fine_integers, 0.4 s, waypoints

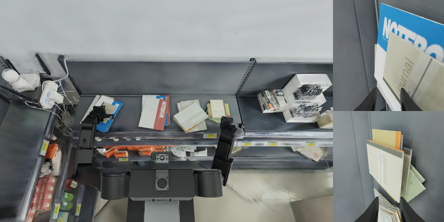R 454 -409 87, 83 1 -56, -56 0 -83, 26. L 535 396 79, 82 -15 -56, -55 10 -83, 29. Camera -149 4 1238, 50 -3 -87, -1 -100 3
45399,-40886,8707,-16368,16276,-8616,2575,53520,39611,7912,-14991,17993,-9559,2901

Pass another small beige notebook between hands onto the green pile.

45498,-40868,8805,-16249,16261,-8555,2620,53403,39747,7366,-15096,18033,-9440,3026
